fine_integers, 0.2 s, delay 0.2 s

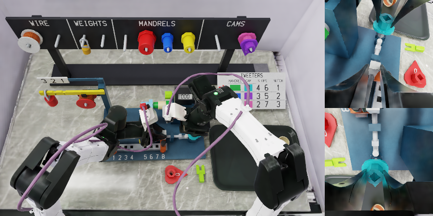R 319 -132 112, -1 37 -93, 100 2 0, 30. L 318 -27 95, 16 -96 -22, -97 -20 16, 22. Camera -24 5 951, 46 -3 -89, -2 -100 3
31881,-13183,11179,-19946,-20256,-3853,2994,31843,-2718,9516,15757,-11248,10985,2218

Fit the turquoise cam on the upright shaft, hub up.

32228,-13181,9608,-19982,-20336,-3947,0,31618,-1624,9522,15954,-11089,11035,0
